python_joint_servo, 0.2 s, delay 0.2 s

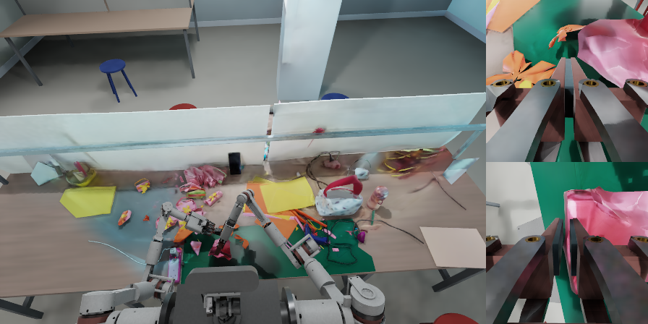R joints 146 -101 -124 -62 62 113 -18, 353 81 103, -40 41 -82, 84 -20 -50, 6. L joints -109 -95 101 -88 -60 102 78, 463 73 54, -22 -83 -52, -96 28 -3, 0. Camera -116 -50 1306, 65 -1 -76, -4 -100 -2
right.servo_j([2.550, -1.761, -2.160, -1.085, 1.077, 1.969, -0.308])
right.gripper.move(0.006)
left.servo_j([-1.899, -1.656, 1.768, -1.543, -1.045, 1.773, 1.364])
left.gripper.move(0.000)

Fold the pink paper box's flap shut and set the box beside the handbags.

right.servo_j([2.550, -1.761, -2.160, -1.085, 1.077, 1.969, -0.304])
right.gripper.move(0.004)
left.servo_j([-1.907, -1.651, 1.779, -1.592, -1.066, 1.794, 1.302])
